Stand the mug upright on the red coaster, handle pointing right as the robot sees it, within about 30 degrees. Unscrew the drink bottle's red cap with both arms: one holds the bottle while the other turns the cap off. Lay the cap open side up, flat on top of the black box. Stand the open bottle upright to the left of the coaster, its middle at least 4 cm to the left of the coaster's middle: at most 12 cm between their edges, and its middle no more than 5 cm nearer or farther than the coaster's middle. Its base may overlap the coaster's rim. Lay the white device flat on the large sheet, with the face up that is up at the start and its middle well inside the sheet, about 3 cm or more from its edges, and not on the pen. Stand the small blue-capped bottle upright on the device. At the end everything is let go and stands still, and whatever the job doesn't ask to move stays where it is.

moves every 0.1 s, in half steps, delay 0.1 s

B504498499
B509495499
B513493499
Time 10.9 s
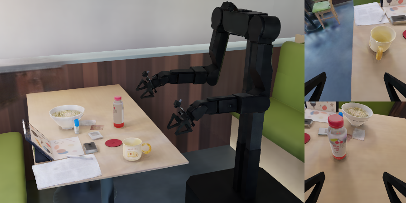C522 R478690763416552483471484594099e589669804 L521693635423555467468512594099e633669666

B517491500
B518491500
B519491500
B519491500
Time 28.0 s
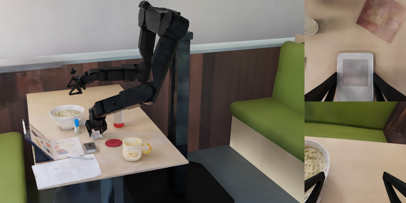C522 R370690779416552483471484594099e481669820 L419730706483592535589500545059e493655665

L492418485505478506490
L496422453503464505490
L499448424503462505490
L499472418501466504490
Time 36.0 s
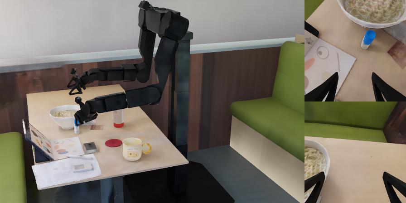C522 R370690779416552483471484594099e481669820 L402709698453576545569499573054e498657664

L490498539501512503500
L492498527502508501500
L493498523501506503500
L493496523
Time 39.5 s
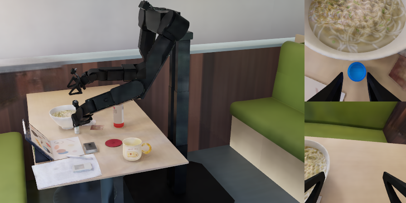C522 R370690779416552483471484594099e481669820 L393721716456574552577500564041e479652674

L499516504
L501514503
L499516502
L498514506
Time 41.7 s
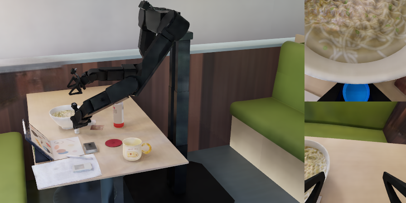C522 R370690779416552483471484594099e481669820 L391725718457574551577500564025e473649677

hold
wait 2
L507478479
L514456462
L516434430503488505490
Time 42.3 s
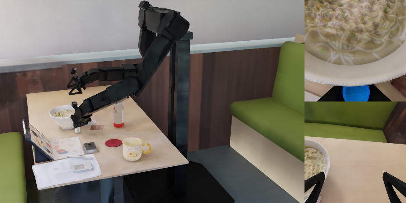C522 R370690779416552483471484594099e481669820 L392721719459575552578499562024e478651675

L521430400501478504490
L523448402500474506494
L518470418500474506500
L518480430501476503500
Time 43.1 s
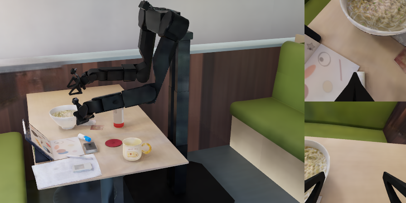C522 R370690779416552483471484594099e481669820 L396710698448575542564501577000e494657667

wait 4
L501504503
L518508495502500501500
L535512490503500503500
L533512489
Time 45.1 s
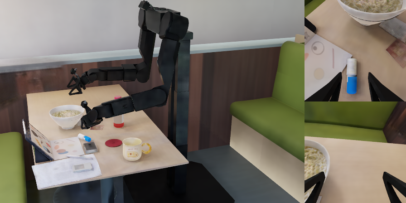C522 R370690779416552483471484594099e481669820 L408714696445570547564499577045e506659664

L502500486
L502500486
L503500484
L502500488
L501500492
hold
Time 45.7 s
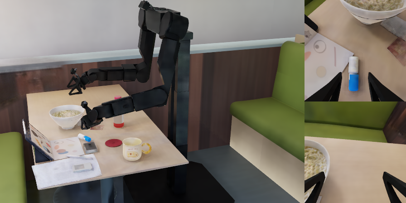C522 R370690779416552483471484594099e481669820 L408714694445570546564500577045e506659663

hold
L490516505
L482534511
L486550512
L486548517
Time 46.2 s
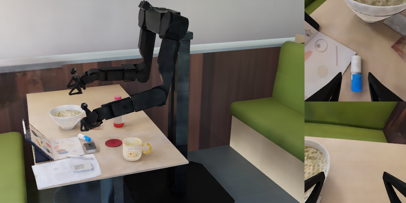C522 R370690779416552483471484594099e481669820 L407718692444570545563501577045e505659663

L490540524
L495534522
L497522516
L496514513
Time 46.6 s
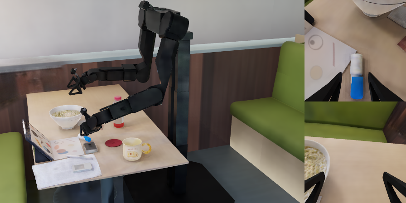C522 R370690779416552483471484594099e481669820 L407724693445570545563500577045e502658664

L491506516
L491504516
L490504518
L492506518
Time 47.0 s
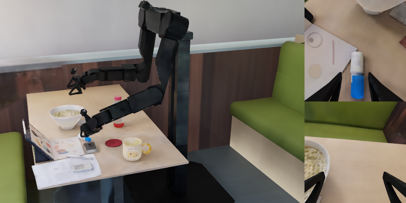C522 R370690779416552483471484594099e481669820 L407725693445570545563500578045e501658664

L492512518
L492516518
L495518517
L495520517
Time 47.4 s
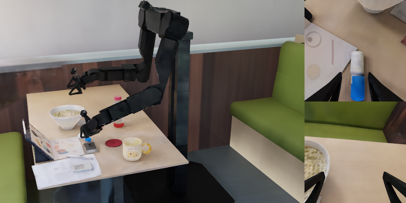C522 R370690779416552483471484594099e481669820 L406727693444570545563501578045e500658664

L495516517
L493514517
L492514518
L493512517
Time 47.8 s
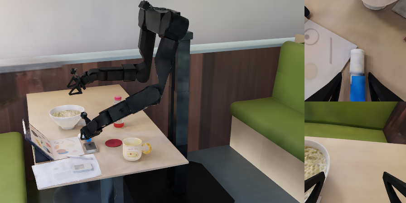C522 R370690779416552483471484594099e481669820 L406729693444570545563501578045e499657665

L495510517
L495504517
L493502517
L492500518
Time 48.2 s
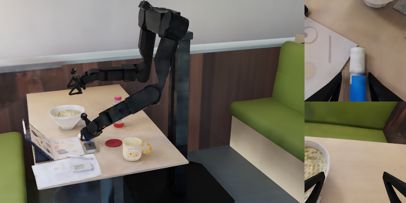C522 R370690779416552483471484594099e481669820 L407730693445570545563500578045e498657665

L492500518502502501460
L493500515502502501460
L498502506501500498468
L500502500501500498476
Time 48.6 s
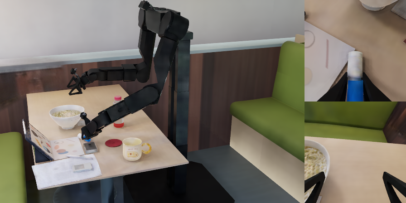C522 R370690779416552483471484594099e481669820 L405730695445570546564500577025e497657666

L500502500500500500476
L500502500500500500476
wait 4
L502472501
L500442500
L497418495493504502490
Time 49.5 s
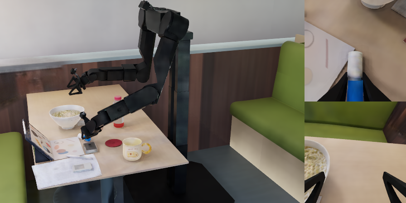C522 R370690779416552483471484594099e481669820 L405726697448572546564498576023e497657665

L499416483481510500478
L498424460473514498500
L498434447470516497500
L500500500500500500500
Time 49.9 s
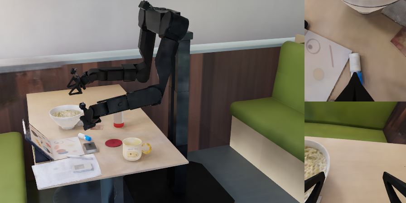C522 R370690779416552483471484594099e481669820 L408717693458583537572505569000e500658664

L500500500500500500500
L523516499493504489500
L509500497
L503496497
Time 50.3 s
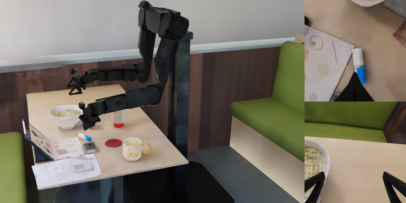C522 R370690779416552483471484594099e481669820 L407717693458583536572506569000e499657663

L503496497
L501498504509496505540
L497500510516494509540
L502508513518492510537
L505514512517490507517
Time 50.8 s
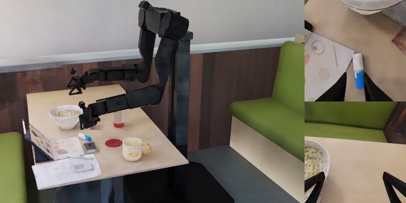C522 R370690779416552483471484594099e481669820 L405716695452577541570505571040e500657664

L504518514517490505505
L500514519518490508500
L501522515513494504500
L508536507
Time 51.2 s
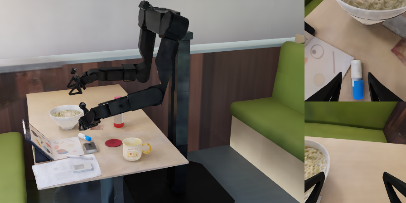C522 R370690779416552483471484594099e481669820 L404717698445569547566502575044e501658665

L509540499
L504532501
L498516506
L494504504
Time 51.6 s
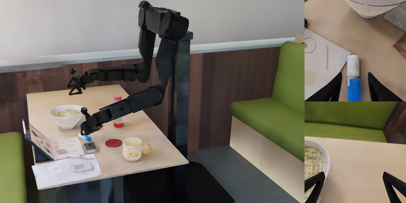C522 R370690779416552483471484594099e481669820 L407724698446570547565499576044e501659666

L493498502
L494500500
L494500500
L496500501
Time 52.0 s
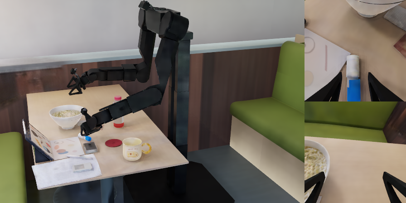C522 R370690779416552483471484594099e481669820 L406725697446570547565499576044e500659666

L495506503
L495510503
L495508503
L495508503
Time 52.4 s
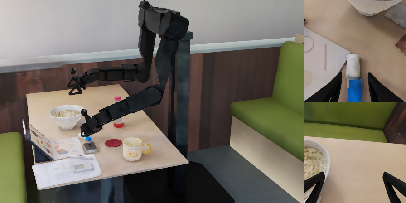C522 R370690779416552483471484594099e481669820 L406726697446570547565499576044e499658666

L495510503
L495508503
L497510503
L496510501
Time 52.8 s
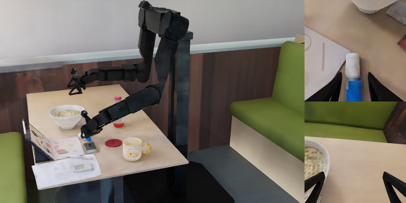C522 R370690779416552483471484594099e481669820 L406729697446570547565500576044e498658666

L495508503
L495502503
L495498503
L493496502
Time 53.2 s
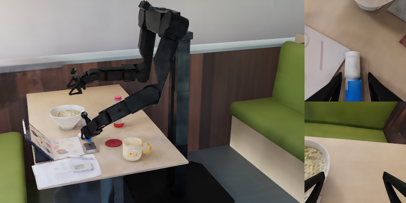C522 R370690779416552483471484594099e481669820 L406730697446570547565499576044e497658667

L493496502
L495496503499500502460
L495496503499500502460
L499498504500500500469
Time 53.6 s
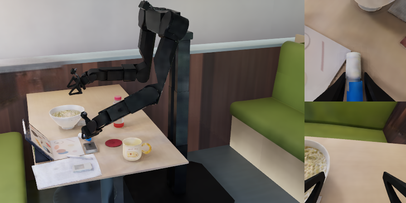C522 R370690779416552483471484594099e481669820 L406730697446570546565500576025e497658667

L499498504500500500476
L499498502500500500476
L500498500500500500476
hold
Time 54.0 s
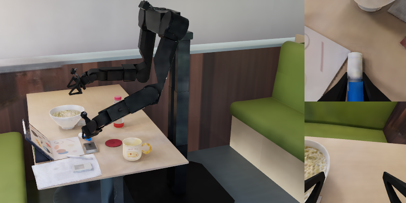C522 R370690779416552483471484594099e481669820 L406730698446570546565500576025e497658667

hold
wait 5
L501472498
L501442496
L497420489493504502490
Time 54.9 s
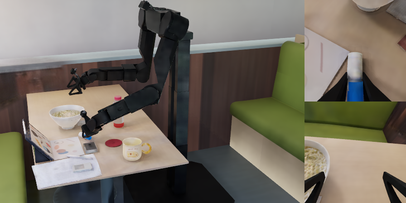C522 R370690779416552483471484594099e481669820 L405724700448571547566499575025e498658666

L505424472480510498490
L505436451472512495490
L503446444468514496490
L504466436466516493490
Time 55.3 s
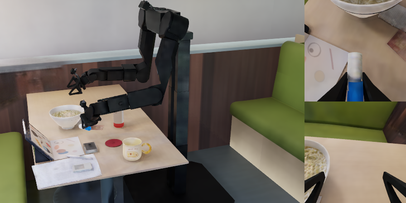C522 R370690779416552483471484594099e481669820 L408714695457582538573507568025e501657663

L498468428466516493490
L500480422465516491490
L504492422463516490490
L508500423464516488490
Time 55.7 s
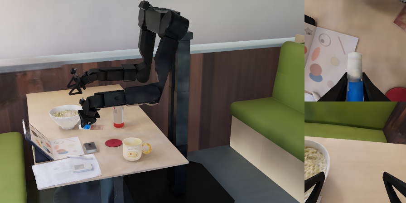C522 R370690779416552483471484594099e481669820 L409710684466591524581516556025e497652657

L508502421464516488490
L510504417463514486490
L513504414463512486490
L512504416464512487490
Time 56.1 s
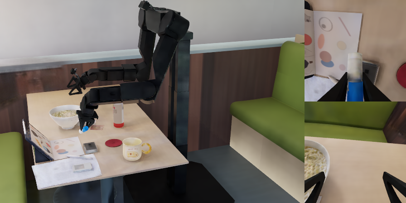C522 R370690779416552483471484594099e481669820 L410710673474596505589522540025e492646653

L515504414464514487490
L513504412463514486490
L513502412463514484490
L514500416465512485490
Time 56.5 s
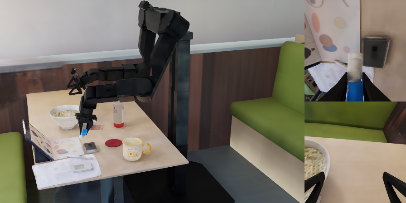C522 R370690779416552483471484594099e481669820 L411710661482597484595522523025e488641649

L514500416464512487490
L517502413464512487490
L518502411464512487490
L516498411463512486490
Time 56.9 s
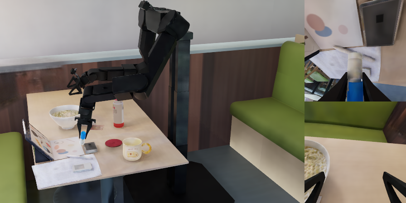C522 R370690779416552483471484594099e481669820 L413710649485592464598518507025e484636647

L517496413463514486490
L517498415464514487490
L520498412463512484490
L520498410463510486490
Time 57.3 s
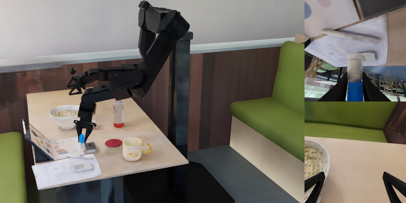C522 R370690779416552483471484594099e481669820 L414710637487582444599510491025e480632647

L518498411463512486490
L519512416476506490490
L519522420487500494490
L519518428491496495490
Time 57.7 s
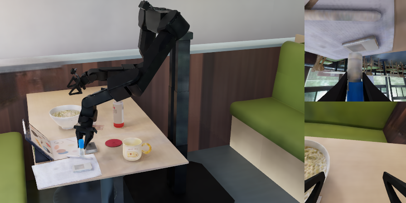C522 R370690779416552483471484594099e481669820 L415713626486574434598503482025e477629647

L515518446492496498490
L508518463494496498490
L509520473495496496490
L503518484
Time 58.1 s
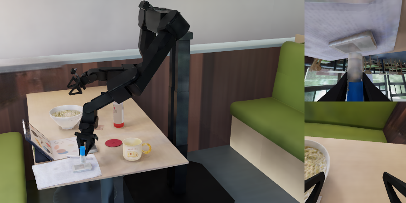C522 R370690779416552483471484594099e481669820 L418718618488572432599501484025e475629648

L499512491
L502510486
L505512485
L504514489
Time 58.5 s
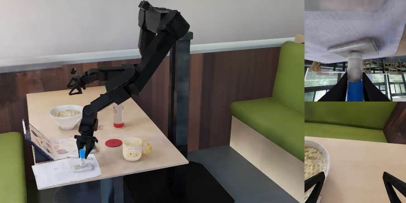C522 R370690779416552483471484594099e481669820 L418720618488572432599501484025e473630651

L505514491
L506510494
L508506494
L508506496
